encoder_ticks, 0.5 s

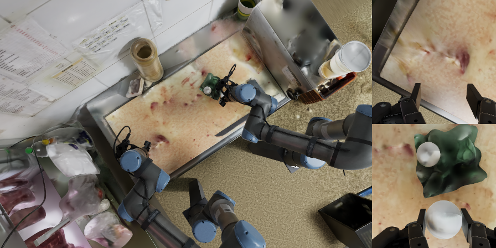R joints -54 -97 -117 -47 87 18, 509 -148 145, 17 5 -98, 29 -96 0, 45. L joints -70 -87 -104 -79 90 -12, 479 360 272, 1 0 -100, 51 -86 0, 59. Camera 448 141 1447, 4 -2 -100, -55 -84 0
1429,949,721,1516,3035,2251,45,1247,1060,870,1145,3074,1914,59

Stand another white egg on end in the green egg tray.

1341,980,639,1680,3085,2002,44,1247,1060,870,1145,3074,1914,58
